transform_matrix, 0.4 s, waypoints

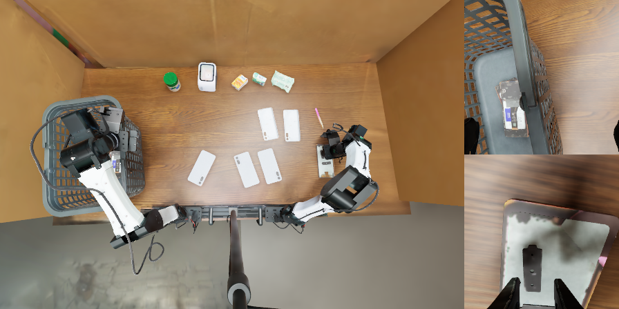R 292 -456 35, 2 2 -100, 17 -98 -2, 24. L 311 397 335, 40 21 -89, -8 -96 -26, 95. Camera 141 1 1019, 15 0 -99, 0 -100 0
right matrix: 0.985 0.172 0.020 0.292 0.172 -0.985 0.022 -0.456 0.023 -0.018 -1.000 0.035; gripper: 0.024
left matrix: 0.911 -0.080 0.405 0.311 -0.178 -0.961 0.210 0.397 0.372 -0.263 -0.890 0.335; gripper: 0.095

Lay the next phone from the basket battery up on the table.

right matrix: 0.985 0.172 0.020 0.292 0.172 -0.985 0.021 -0.456 0.024 -0.017 -1.000 0.036
left matrix: 0.945 0.030 0.326 0.263 -0.087 -0.938 0.337 0.526 0.316 -0.347 -0.883 0.334
